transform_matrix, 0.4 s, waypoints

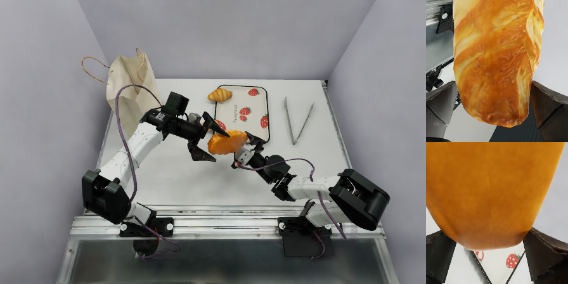R 289 -57 172, 77 64 -1, 45 -54 71, 78. L 205 32 286, -9 -87 -49, 57 -45 69, 87. Camera -168 64 963, 50 -1 -87, -1 -100 1
right matrix: -0.449 0.454 0.770 0.289 0.550 -0.539 0.638 -0.057 0.705 0.710 -0.007 0.172; gripper: 0.078
left matrix: 0.818 0.568 -0.089 0.205 0.219 -0.451 -0.865 0.032 -0.531 0.689 -0.493 0.286; gripper: 0.087

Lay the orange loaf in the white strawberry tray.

right matrix: -0.445 0.457 0.770 0.290 0.546 -0.543 0.638 -0.058 0.710 0.705 -0.008 0.172; gripper: 0.038
left matrix: 0.833 0.551 -0.057 0.209 0.235 -0.444 -0.864 0.032 -0.501 0.707 -0.500 0.286; gripper: 0.045
